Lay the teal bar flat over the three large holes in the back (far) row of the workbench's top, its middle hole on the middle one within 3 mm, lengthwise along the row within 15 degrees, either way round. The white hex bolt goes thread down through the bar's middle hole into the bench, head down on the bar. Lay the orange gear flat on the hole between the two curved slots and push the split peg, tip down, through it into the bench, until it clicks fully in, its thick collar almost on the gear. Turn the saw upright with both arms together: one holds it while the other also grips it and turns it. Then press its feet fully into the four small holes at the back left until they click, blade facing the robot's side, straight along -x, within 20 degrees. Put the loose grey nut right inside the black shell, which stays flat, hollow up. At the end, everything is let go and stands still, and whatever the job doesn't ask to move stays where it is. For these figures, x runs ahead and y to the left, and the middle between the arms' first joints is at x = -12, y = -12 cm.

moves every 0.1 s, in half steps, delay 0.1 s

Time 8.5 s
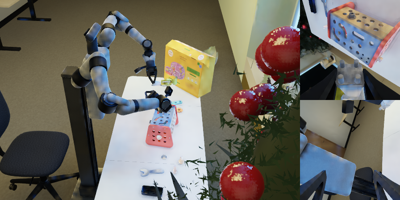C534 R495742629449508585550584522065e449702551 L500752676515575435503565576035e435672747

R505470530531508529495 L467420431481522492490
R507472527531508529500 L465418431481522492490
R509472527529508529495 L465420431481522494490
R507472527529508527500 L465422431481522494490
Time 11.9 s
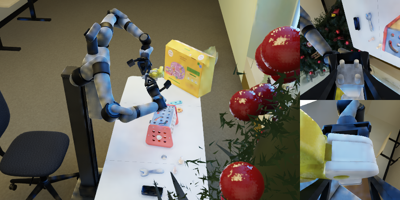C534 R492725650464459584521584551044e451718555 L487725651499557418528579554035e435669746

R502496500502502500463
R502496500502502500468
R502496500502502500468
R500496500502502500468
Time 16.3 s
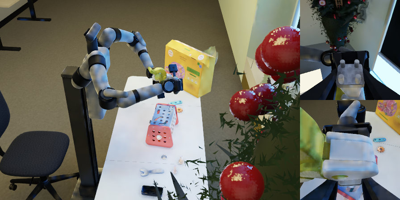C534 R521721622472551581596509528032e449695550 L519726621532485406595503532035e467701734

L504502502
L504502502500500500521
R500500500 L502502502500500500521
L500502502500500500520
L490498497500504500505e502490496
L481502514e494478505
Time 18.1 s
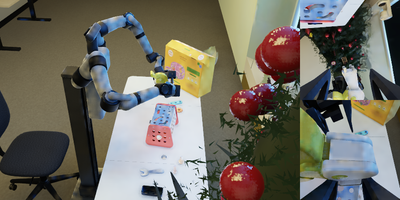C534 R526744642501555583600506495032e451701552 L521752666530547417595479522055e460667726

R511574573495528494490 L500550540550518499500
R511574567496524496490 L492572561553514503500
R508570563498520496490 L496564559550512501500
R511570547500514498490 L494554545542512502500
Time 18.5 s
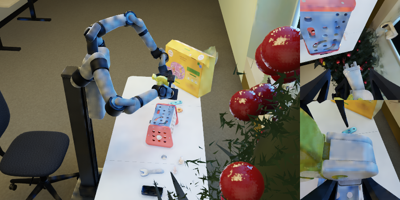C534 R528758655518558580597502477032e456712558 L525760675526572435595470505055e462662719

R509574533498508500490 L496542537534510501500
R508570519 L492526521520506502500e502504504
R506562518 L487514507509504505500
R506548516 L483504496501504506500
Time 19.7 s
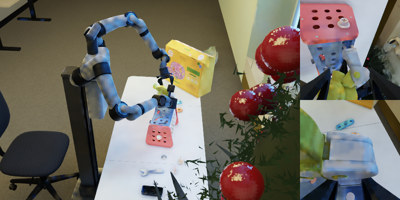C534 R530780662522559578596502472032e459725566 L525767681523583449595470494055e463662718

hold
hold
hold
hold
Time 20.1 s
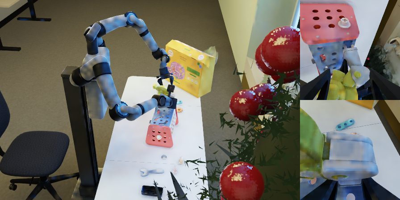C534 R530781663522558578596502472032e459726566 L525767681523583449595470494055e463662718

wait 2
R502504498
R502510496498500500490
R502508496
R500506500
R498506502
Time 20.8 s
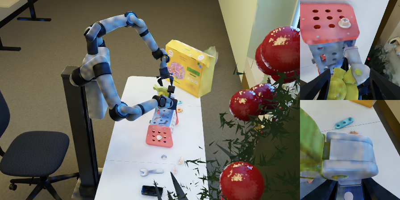C534 R530782662522559578596501471032e459726567 L525767681523583449595470494055e463662718

R498508502
R498508502
R498506502
R498506502
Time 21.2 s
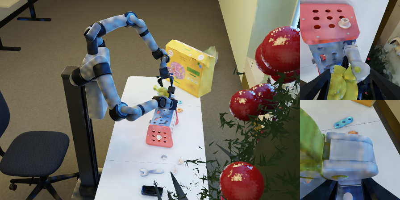C534 R531783662523559577596501471032e459727567 L525767681523583449595470494055e463662718

R498510502
R498514500
R496514498
R500500500500500500490
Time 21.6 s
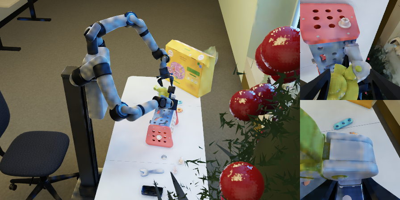C534 R531783663523558578596500471032e459727568 L525767681523583449595470494055e463662718

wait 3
R492502497
R485504495
R483506494
R483508492
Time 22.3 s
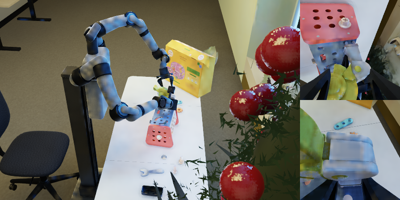C534 R531783663523558578596500472032e459727567 L525767681523583449595470494055e463662718

R495508494
R506508497
R504508502
R506512499
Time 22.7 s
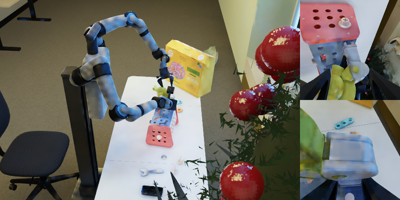C534 R530783663523558578596500472032e458727567 L525767681523583449595470494055e463662718

R506514497
R502512496
R493512495
R489512493
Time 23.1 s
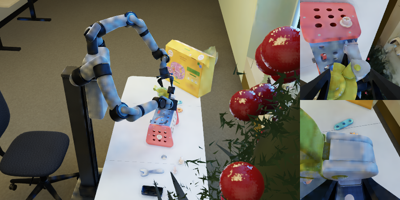C534 R531784664523557579596500472032e459728568 L525767681523583449595470494055e463662718

R486510497
R485514493
R483514492
R485514493
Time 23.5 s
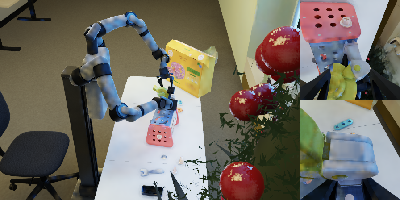C534 R531784663523557579596500472032e458728568 L525767681523583449595470494055e463662718

R485518493
R487518493
R487516495
R500500500500500500490
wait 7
R498506500
R498510500
R498508502
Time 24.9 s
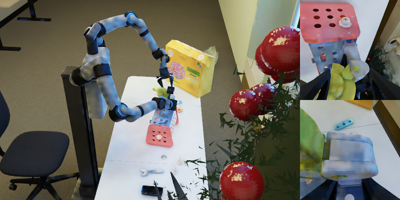C534 R530784663524557579596499472032e458728567 L525767681523583449595470494055e463662718

R496512500
R496516498
R496518498
R496522496
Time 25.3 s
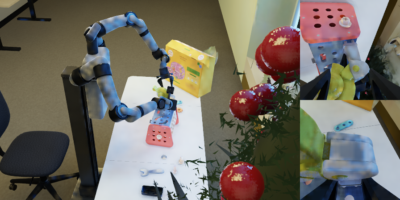C534 R530784664524556579596499472032e458729567 L525767681523583449595470494055e463662718

R496526496
R500500500500500500490
R500500500
hold
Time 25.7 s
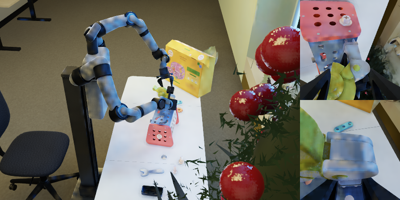C534 R531784665524555580596498472032e458729568 L525767681523583449595470494055e463662718

hold
R498506498
R496512498
R496510500
R494514499
R494518499
R492520499
R492524497
R491528495
R491528495
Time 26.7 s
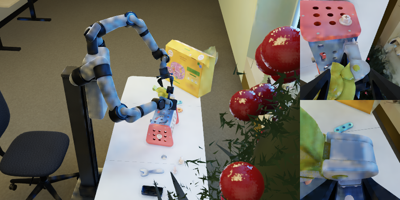C534 R531784665524554581596497472032e458729568 L525767681523583449595470494055e463662718

R493528493
R500500500500500500490
hold
hold
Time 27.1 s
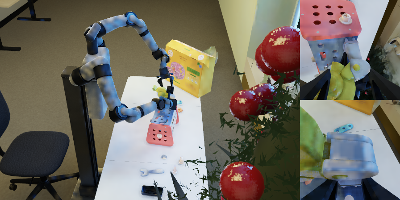C534 R531783666525553581596497473032e458730568 L525767681523583449595470494055e463662718

hold
R500502500496500504490
R502502500495500509490
R502502500493500511490
R504502498493500511490
R502508496493500507490
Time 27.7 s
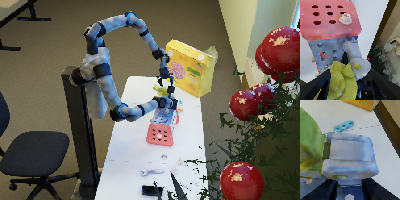C534 R531784666523557579596500472032e459729569 L525767681523583449595470494055e463662718

R499512494494500505490
R497516492
R497522488
R495526486496500504490
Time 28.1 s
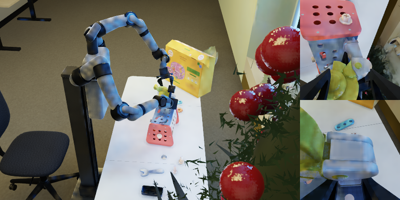C534 R531784666522559578596501472032e460728570 L525767681523583449595470494055e463662718

R493532487495500507490
R492536485493500507490
R490538483493500507490
R490540481493500507490
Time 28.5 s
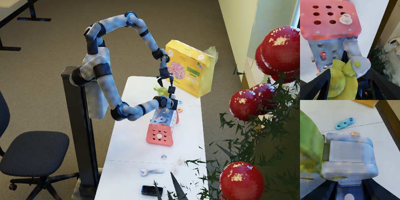C534 R531785666521559578596502473032e460728570 L525767681523583449595470494055e463662718

R488542479493502507490
R490536481493502507490
R490534481493502507490
R490534481493502507490
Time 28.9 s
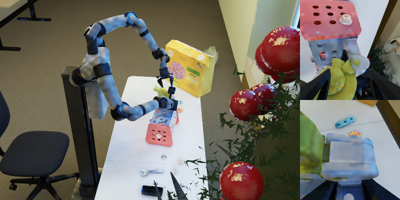C534 R531786665520559578596502473032e460729570 L525767681523583449595470494055e463662718

R490536481493502507490
R490536481493502507490
R490534481493502507490
R490534481493502507490
R490534481493502507490
R490530483494502505490
R493528487494502505490
R493524489496500504490
R493522489496500504490
R495520490
R495516492
R497512494498500502490
R497510494
R497510494
R497512494
R497512494
R497512494
R497512494
R497512494
R497512494
R497512494
R498508496498500502518 L497488508
R500502500500500500518 L494474517
R500504500500500500517 L493468527500496500500
R502500500500500500505 L495466529498490500500
R501490486 L497484528496480504500
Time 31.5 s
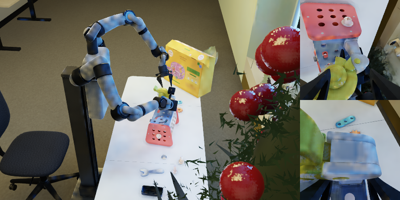C534 R531787665520560578596503473048e460729570 L523763684523583450595470495055e460660718

R497478474 L502504538499472510500
R495468454 L506522540499466512500
R493454452 L506532536499464514500
R492458437498498498500 L506542536499462514500
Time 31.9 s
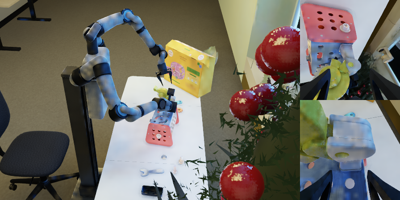C534 R529785659520561577596504472049e457726565 L524764690529584454596474513055e458660721

R492464422496500498500 L510540537499460510500
R489474407492500501500 L514538537499460508500e497532534
R486478399492500501500 L516536535499460508500e496534539
R487484389490500499500 L508540539499460510500
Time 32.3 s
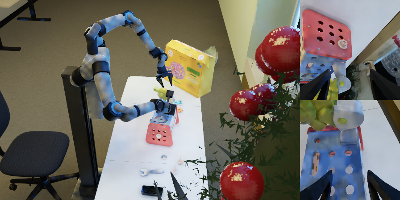C534 R526781643519564574596504472049e451717556 L526771696533586462591482538055e459664724

R485488387488498499500 L502548542499458512500
R485494389488498499500 L512542537499460508500
R485496393488500499500 L518536534501460508500e501534526
R486518401488500501500 L512538539501460510500e499536528
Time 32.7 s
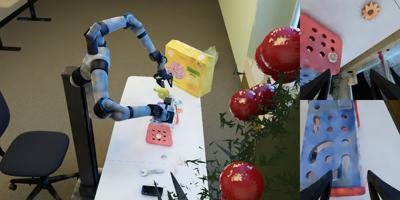C534 R522781621518570569596503472049e443707548 L527780703535589470579489561055e460670728

R487532409488498499500 L504542542499460510500
R488556423488498499500 L497550547499458512500
R486578423486500503500 L508542541501458510500
R485590427488500505500 L514536537501460508500
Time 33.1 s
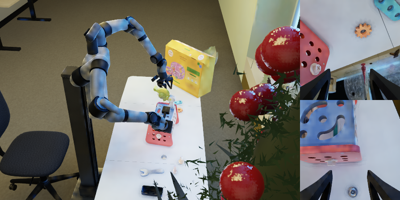C534 R519789604518576562596500472049e439705546 L528787710535591479560495580055e461676731

R487586433490498503500 L512540537501460510500
R492582444490498501500 L508542535501460510500
R493580452492498501500 L509542529501462510500
R497566472494498501500 L509542529499462510500
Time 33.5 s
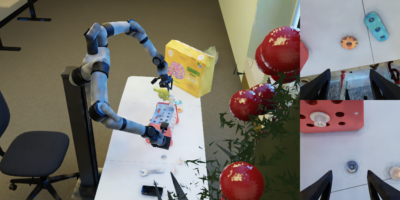C534 R516807589516582555596500472049e438711547 L531795717534594489535498594055e464681731

R498556484 L509542531499462512500
R505536508 L505542534501462512500
R507524513 L505542532501462510500
R508508515 L507542529499462510500
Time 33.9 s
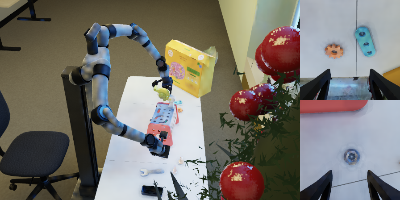C534 R515818585515584552596500472049e440718549 L533802724529596497510501600055e467688730

R509498509 L505544532499462512500
R510494501 L505544530501462512500
R508494501 L505544526501464510500
R508494501 L504544518499474508500
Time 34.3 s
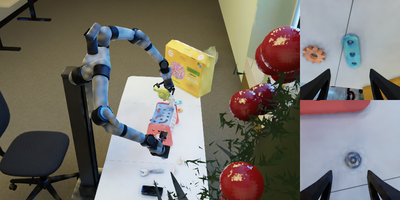C534 R515819587515584553596500472049e440719549 L534809731522597503483501599055e471695728

R504496504 L503544514499480508500
R504496502 L503540506501488506500
L502534498
L500520496
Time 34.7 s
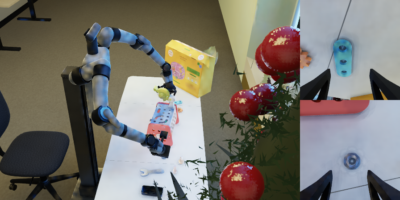C534 R515819587515583553596500472049e440719549 L535817734518598505471500596055e473702725

L500508498
hold
hold
hold
R502510504498500500491 L508502495
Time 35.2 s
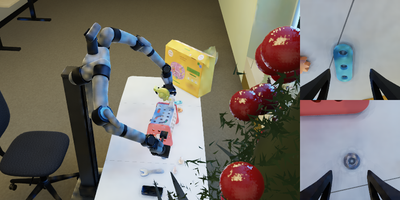C534 R515818587515583553596500472049e440719549 L535819733517598506471500596055e474704724

R507518509498500500491 L509508489
R507520511500500500494 L509510485
R505514510 L503510488498502502500
R497516506 L502512496
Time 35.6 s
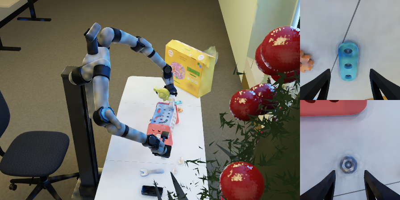C534 R517820588516583553596499473040e442721551 L537819731518598505471500596055e475706722

R499516508 L502516500
R501516508 L502520496
R501514508 L501518492
R499512508 L501516494
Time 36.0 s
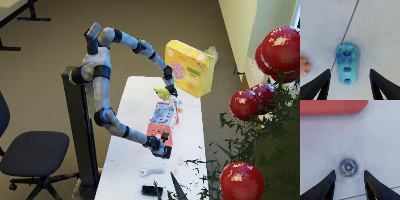C534 R518823589516584553596499473040e442723552 L537822732517598506471499596055e476709720

R499510508 L501512494
R501510506 L500512496
R503510506 L500512496
R500508504 L500510496
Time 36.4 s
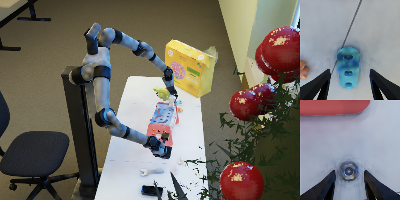C534 R518825590515584553596499473040e443725553 L538824732517598506471499596055e477711718

R499508506 L500510496
R498508504 L502510496
R498508504 L502512498
R498508504 L500514496
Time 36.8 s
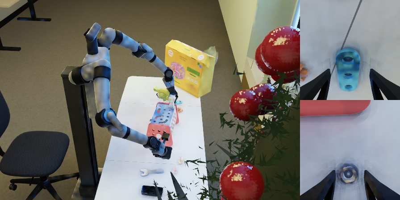C534 R518826591515584553596499473040e443726554 L538826732517598506471499596055e478713717

R501508506 L499514494
R501510506 L499512494
R500508504 L500510496
R498506502 L500508496
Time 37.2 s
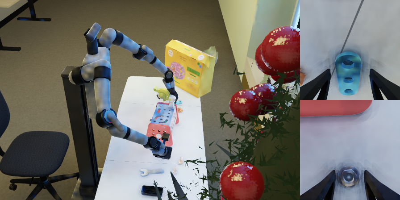C534 R518827592515584553596500473040e444727554 L539828732517598506472499596055e478715714

R500506502 L498506496
R500504500498502498460 L498504496498500500460
R498504502500502498460 L500502496498500500460
R498502500500500500474 L500502498498500500460
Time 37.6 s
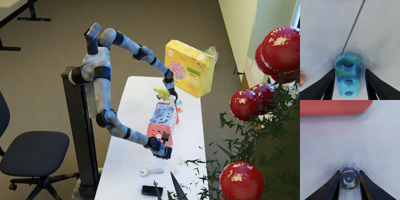C534 R518828592515584553596499473024e444727555 L539829732517598506472499596037e479716713

R498504498500502500478 L500502498498500500469
R496502502500500500478 L500502498500500500469
R496502502500500500478 L498502498500500500469
hold
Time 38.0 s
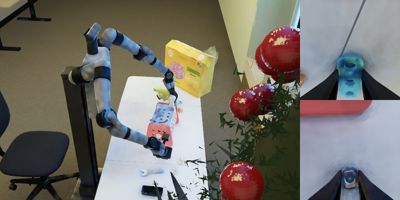C534 R519828592515584553596499473023e444727555 L539829732517598505471500596031e479717713

hold
hold
hold
R498488496 L500482500
R497472492 L502464498
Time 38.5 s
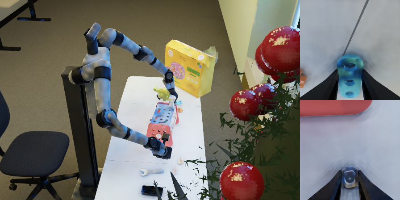C534 R518827592515584553596499473023e444727554 L538829730517599504472501596031e478715714

R493460467496502500490 L507432493502494498490
R492456442492504503490 L514406501504488496490
R489460409486506503490 L515384488503482494490
R479468392484506504490 L512380481505480493490
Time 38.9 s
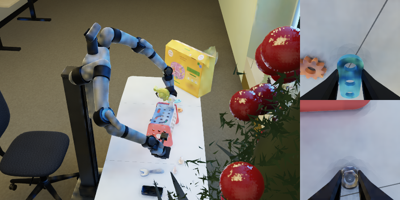C534 R516822586515585550596499472023e441721551 L536818725514599503468502595031e475704722

R468474385484506506490 L505378469504478496490
R466476383487506507490 L509378467504478496490
R471474386486504505490 L509376469504478496490
R473474386486504505490 L507378467502478496490
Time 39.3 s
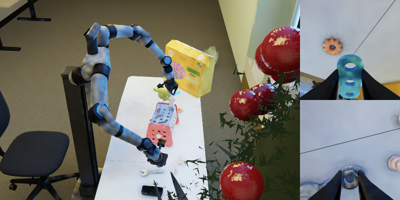C534 R510818565514590541595500468023e436713546 L535797716514599506455501590031e469686728

R472474376484506506490 L505380465502478496490
R471472374484508504490 L503382466504478496490
R475476386486506503490 L500382464504478496490
R473482394488504505490 L502380462502480496490
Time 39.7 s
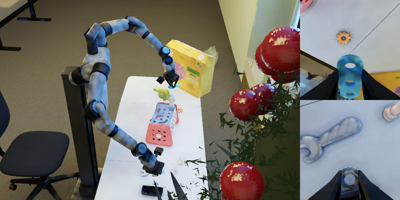C534 R504814542513594532593499464023e433708544 L534775706513599508443501582031e462673730

R480494424490502505490 L502382460502478496490
R483506447492502505490 L502386458504478496490e466460503
R490516479 L500402442501480494490e478470498
R498518496 L497422432500478496490
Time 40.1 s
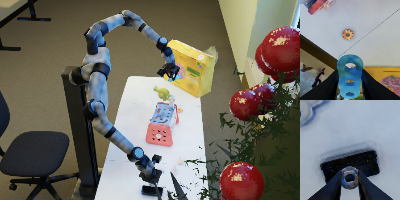C534 R500814527512596524592498462023e433707543 L532755696512599511432500573031e456664730

R503510508 L488456417502478498490
R503504506 L489472395502480498490
L483484373500486498490
R502496498 L486488377500484498490
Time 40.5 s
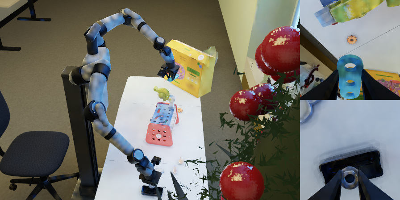C534 R500816527511596525592499462023e433709543 L529748680511599513421501561031e459661725

R502496500 L484490379502482498490
R502496500 L484490377502482500490
L482500381500484500490
L485510391500482500490e555528428
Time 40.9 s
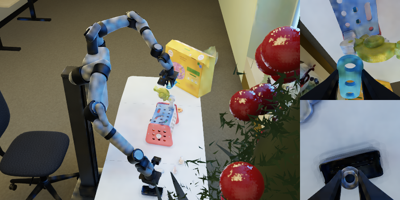C534 R500816527511596525592499462023e433709543 L526746656510599514414501550031e469662713

L490540421500480500490
L490564441500480500490
L495592472500480500490
L499610488500480500490
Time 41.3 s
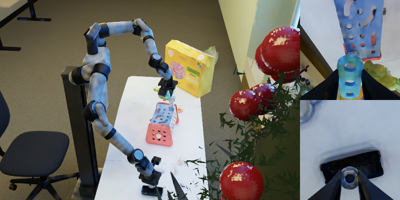C534 R500816527511596525592499462023e433709543 L523755642508599515407501538031e478670701

L500616500500480500490
L500610498500482500490
L502586496500488500490
L504570500500492498490
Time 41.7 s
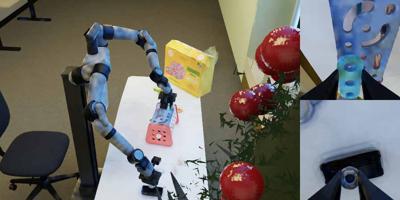C534 R500816527511596525592499462023e433709543 L523777641504599516403500526031e484685697

L506542499
L508526501
L508510501
L510502503
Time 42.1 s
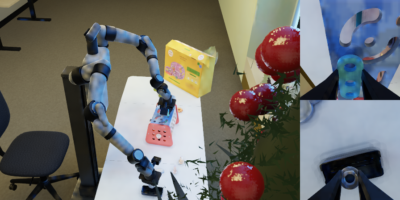C534 R500816527511596525592499462023e433709543 L522785641503599515403500523031e486693696

L510498501
L512496501
L510496503
L510496503
L508496503
